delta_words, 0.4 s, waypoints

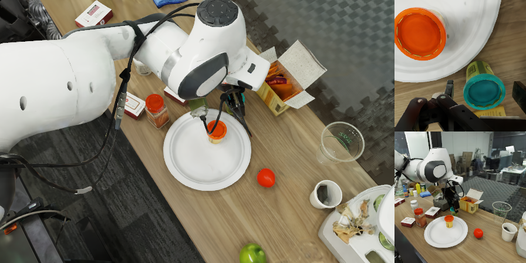R 91 780 405, 16 99 3, -26 1 97, 70. Camera 833, 0 93 38, 100 0 0

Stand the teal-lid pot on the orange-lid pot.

R right 4 down 3 away 3 tipaway 0 close 1
